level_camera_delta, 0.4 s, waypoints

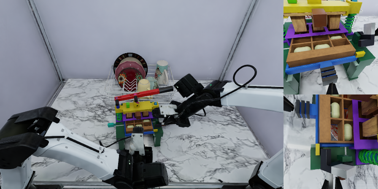R 114 509 424, -53 84 14, -12 -24 96, 8. L 5 541 345, 14 33 93, 99 -8 -12, 0. Camera 652, 1 64 77, 100 -2 0

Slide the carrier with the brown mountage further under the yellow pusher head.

R500500500500500500492 L496498515499499498500
